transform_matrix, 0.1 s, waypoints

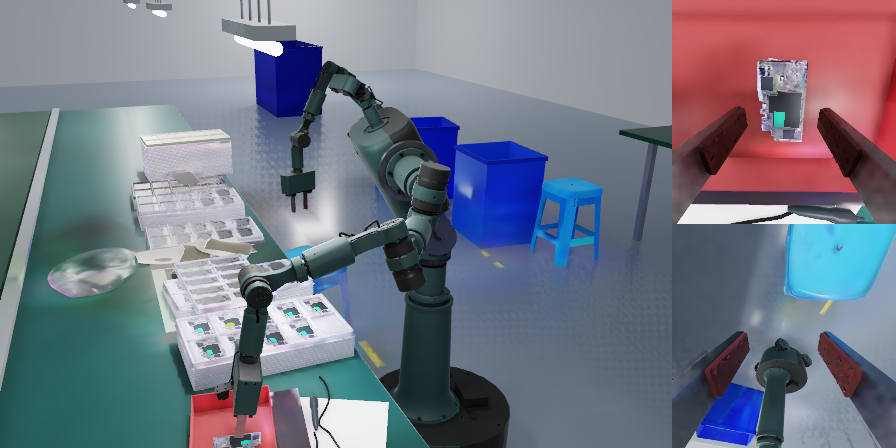R 414 -614 43, -2 8 -100, -80 -60 -4, 55. L 669 740 57, 18 0 -98, 2 -100 0, 55. Base. Head 11 62. Camera 640 1837 871, -14 -93 -34, -99 15 0
right matrix: 0.602 -0.798 -0.017 0.414 -0.795 -0.601 0.083 -0.614 -0.077 -0.037 -0.996 0.043; gripper: 0.055
left matrix: 0.983 0.023 0.182 0.669 0.023 -1.000 0.001 0.740 0.182 0.004 -0.983 0.057; gripper: 0.055
base: 0.000 0.000 0.000
head: 0.192 1.082

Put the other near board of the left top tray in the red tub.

right matrix: 0.603 -0.798 -0.015 0.413 -0.794 -0.602 0.082 -0.614 -0.075 -0.038 -0.996 0.043; gripper: 0.054
left matrix: 0.984 0.024 0.177 0.669 0.024 -1.000 -0.001 0.740 0.177 0.006 -0.984 0.071; gripper: 0.054
base: 0.000 0.000 0.001
head: 0.187 1.064
